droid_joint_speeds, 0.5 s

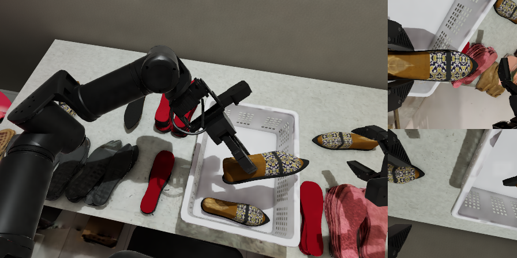R joints -22 -102 38 -110 -3 -10 27, 505 -389 227, 63 28 -72, 67 28 69, 92. L joints -77 27 -67 -88 107 74 -5, 367 -106 244, -26 -70 -66, -76 -27 59, 49. Camera 164 -8 801, 42 12 -90, 27 -96 0

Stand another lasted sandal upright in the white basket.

[-0.45, 1.16, -0.33, 0.50, 1.09, 0.40, 1.63, 0.16, -0.28, 0.03, -0.24, -0.50, -0.35, 0.02, 0.06, 0.94]
